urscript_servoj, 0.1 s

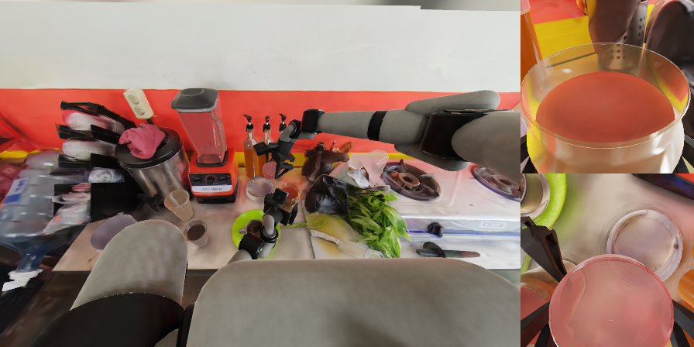R joints -69 23 -74 -74 12 14 -65, 529 1 186, -13 31 -94, 93 36 -1, 79. L joints 26 23 -32 -120 -5 6 -3, 449 -56 94, 79 -58 -19, -59 -81 1, 84. Torso joints 691. Base. Camera 66 60 636, 70 -1 -71, -1 -100 1
servoj([-1.1985, 0.3945, -1.2847, -1.2962, 0.2102, 0.2393, -1.1374]) # right
rq_move(30) # right
servoj([0.4533, 0.4093, -0.5612, -2.0889, -0.0898, 0.1071, -0.0567]) # left
rq_move(18) # left
set_torso([0.691])
set_base([0.000, 0.000, 0.0000])

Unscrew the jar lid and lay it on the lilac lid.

servoj([-1.1979, 0.3635, -1.2800, -1.2967, 0.2626, 0.3884, -1.0708]) # right
rq_move(148) # right
rq_move(135) # left
set_base([0.000, 0.000, 0.0001])
